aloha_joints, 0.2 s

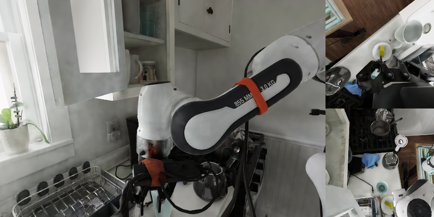R joints 53 -2 -7 -122 1 125 73, 385 400 198, 2 9 -100, 45 89 9, 44. Camera 86 616 566, 72 -65 -22, -67 -74 -2
[0.924, -0.037, -0.131, -2.129, 0.026, 2.176, 1.267, 0.50]

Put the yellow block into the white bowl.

[0.927, -0.026, -0.130, -2.104, -0.008, 2.145, 1.305, 0.50]
